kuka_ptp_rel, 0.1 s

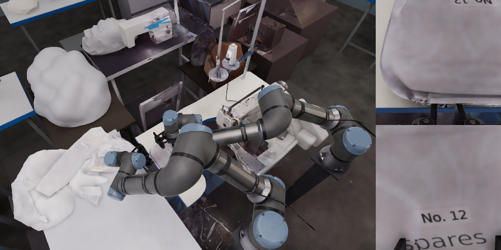R joints -37 -158 -41 -71 90 -32, 627 307 65, 0 1 -100, 100 -9 0, 88. L joints -55 -142 -81 -69 62 132, 654 456 33, -1 -58 -82, -100 2 0, 22. Camera 66 626 1201, 46 -35 -81, -62 -79 -1

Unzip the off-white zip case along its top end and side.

R: GRIP(87.5)
L: PTP_REL {A1 0.24, A2 0.39, A3 -0.76, A4 0.14, A5 0.11, A6 0.35}
L: GRIP(21.2)
